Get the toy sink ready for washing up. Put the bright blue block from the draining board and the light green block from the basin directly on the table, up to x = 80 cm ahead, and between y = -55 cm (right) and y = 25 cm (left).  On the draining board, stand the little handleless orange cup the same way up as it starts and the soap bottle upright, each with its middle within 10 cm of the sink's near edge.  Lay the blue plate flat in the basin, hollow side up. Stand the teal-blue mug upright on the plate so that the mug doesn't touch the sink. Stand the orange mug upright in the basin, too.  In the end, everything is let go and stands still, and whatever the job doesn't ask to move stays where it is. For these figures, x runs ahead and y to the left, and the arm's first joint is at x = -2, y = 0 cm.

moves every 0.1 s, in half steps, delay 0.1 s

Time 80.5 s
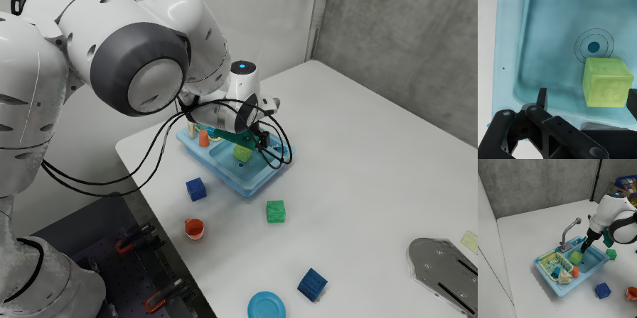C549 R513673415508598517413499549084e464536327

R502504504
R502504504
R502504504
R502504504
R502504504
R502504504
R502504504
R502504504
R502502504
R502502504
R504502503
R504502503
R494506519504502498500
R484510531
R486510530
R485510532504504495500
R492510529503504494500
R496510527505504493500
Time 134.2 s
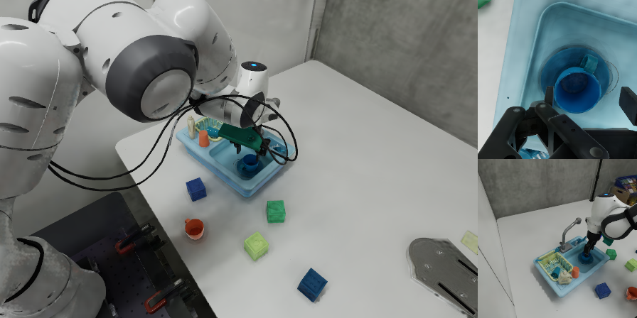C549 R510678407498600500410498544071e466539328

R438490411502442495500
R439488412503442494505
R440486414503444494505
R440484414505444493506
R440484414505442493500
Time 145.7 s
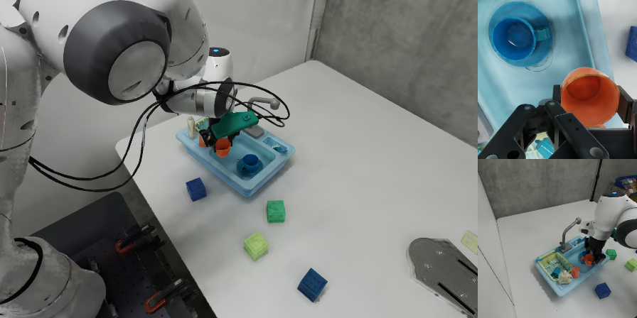C549 R490669411500600503412501453058e460529323

R529528539494516501490
R526536532494516501490
R524544524496516500490
R521552518496516500490
R516556510496516500490
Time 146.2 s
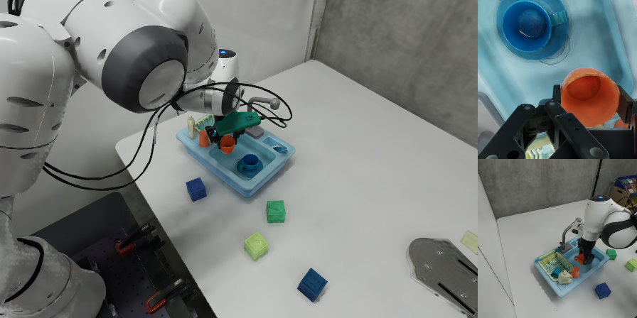C549 R493675419500600502407501462058e463537330

R515552503497514499490
R516538501497512499490
R516530501499508498490
R516522501500504496490
R516518501
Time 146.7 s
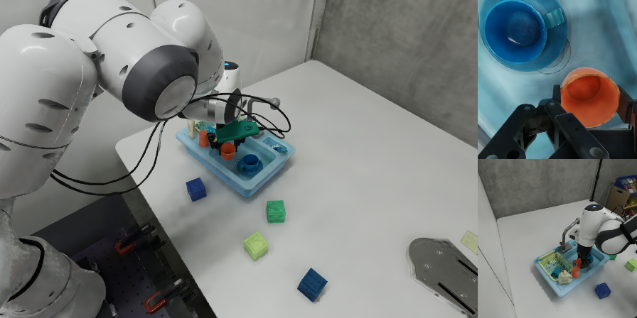C549 R493685420498600500405498470058e465544334

R515516499500502496490
R515514499
R517514498
R517514498
R517512498
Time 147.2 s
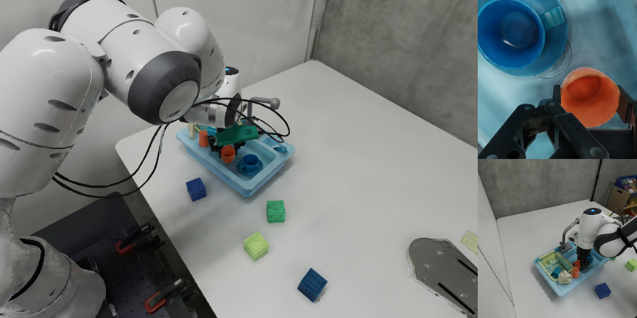C549 R493689420498600500404498471058e465547336

R517506498
R517500498
R514500497
R514500497
R513500495
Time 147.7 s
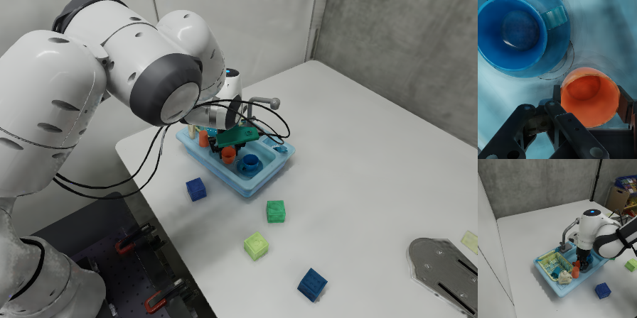C549 R494690420498600500404498471058e466548337

R511500494
R507500492
R505500493
R503500492
R503500492
R503500492499500498514
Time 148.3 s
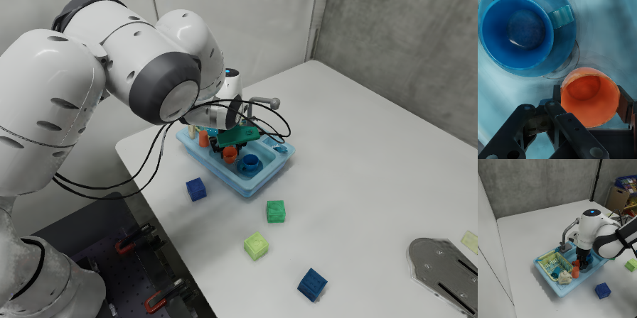C549 R495690421499600501404500471058e465548337

R503500492499500498511
R503500492499500498511
R501498493500500500506
R496496497
R493494499
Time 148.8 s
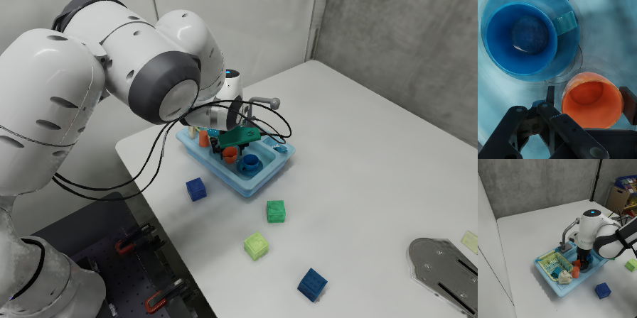C549 R496691420500600500404500471069e465548337

R493496499
R495496498
R495494498
R495494498
R496494497
R498474496
R501454497
R500418496500500500509
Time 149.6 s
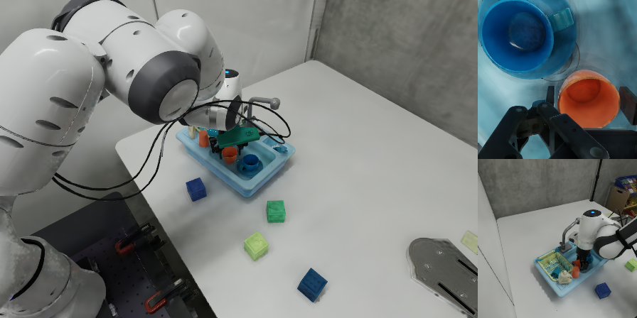C549 R495690420500600501404500471069e465547337

R501392493498500501509
R497386486496500502513
R494390480495500503506
R492416480493498504508
R489438479493498504500
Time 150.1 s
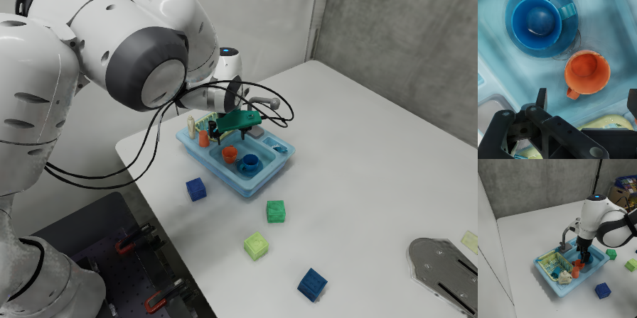C549 R496673422502600503404503472084e462538332

R490466480494496505500
R492484484494496505500
R493494486494496505500
R494498488497498506500
R494496489497498506500
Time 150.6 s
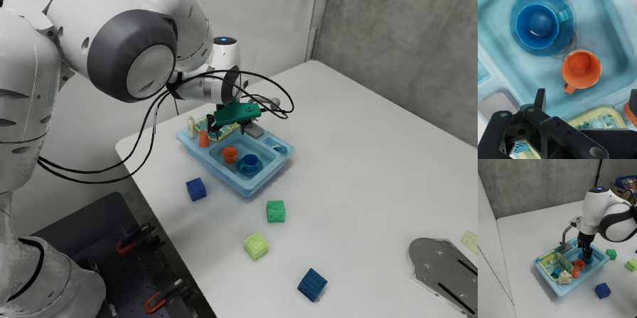C549 R496667421502600502404503472087e460533330

R495496491497498506500
R499494494
R499494498
R501496502
R502498504
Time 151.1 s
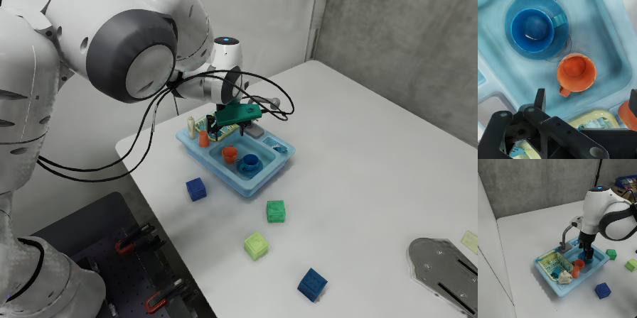C549 R495667419500600500404500471087e460533329

R502500504
R504500503
R504500503
R502502504
R502502504
hold
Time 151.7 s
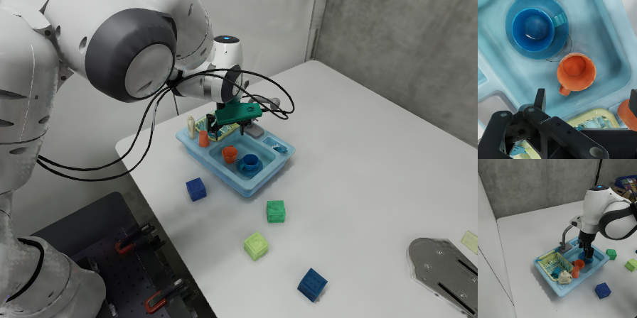C549 R495666419499600500404500471087e460533329

R501504502
R499504503
R499504503
R499504503
R499504503
R499504503
R499504503
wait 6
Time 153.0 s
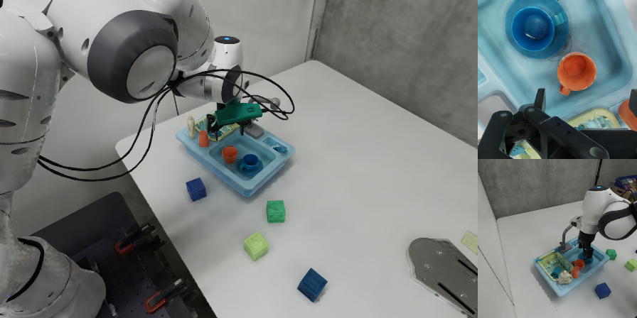C549 R495667420499600500404499471087e460533330

hold
hold
hold
hold
hold
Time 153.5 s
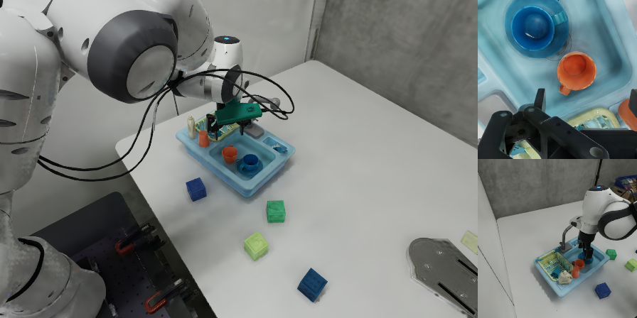C549 R495667420499600500404499471087e460533330

hold
hold
hold
hold
hold
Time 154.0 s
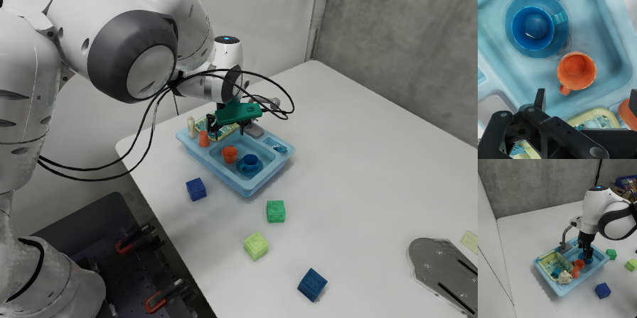C549 R495667420499600500404499471087e460533330

done
